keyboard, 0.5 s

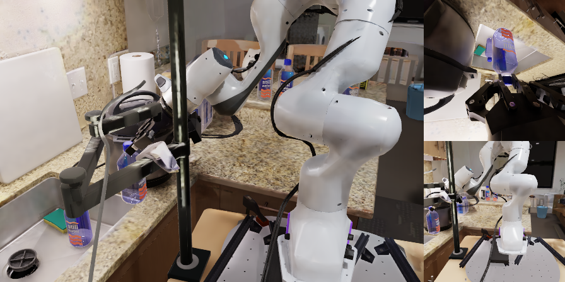R -216 457 915, -71 70 0, 2 2 -100, 28. Camera 823, 0 43 90, 100 0 0

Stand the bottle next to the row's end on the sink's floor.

> a54 f19 s13 q1 x28
